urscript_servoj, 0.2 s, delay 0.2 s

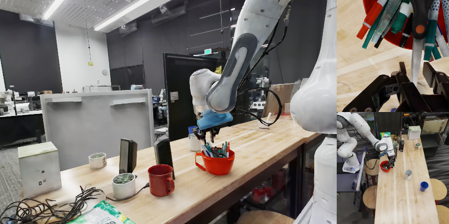R joints -24 -6 14 -150 -40 154 55, 462 -117 107, 15 -35 -92, 54 81 -22, 33. Camera -40 537 348, 77 -63 -11, -64 -77 -5
servoj([-0.4207, -0.1012, 0.2413, -2.6119, -0.6930, 2.6815, 0.9660])
rq_move(158)

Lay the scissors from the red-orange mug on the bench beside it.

servoj([-0.4290, -0.0718, 0.2405, -2.5877, -0.7132, 2.6825, 0.9784])
